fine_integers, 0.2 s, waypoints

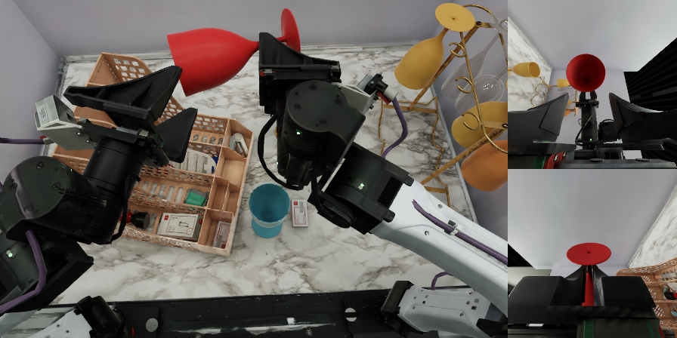R 357 -47 447, 100 -7 -1, -1 -2 -100, 10. L 275 81 450, 95 -32 5, -4 4 100, 86. Camera 17 -9 797, 40 -1 -92, -5 -100 -1
35663,-4711,44704,-12004,12591,-12641,972,27504,8139,45008,12894,9495,9590,8647

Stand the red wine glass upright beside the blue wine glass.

35545,-4892,44773,-12008,12589,-12644,0,27572,8017,44540,13070,9469,9668,8736
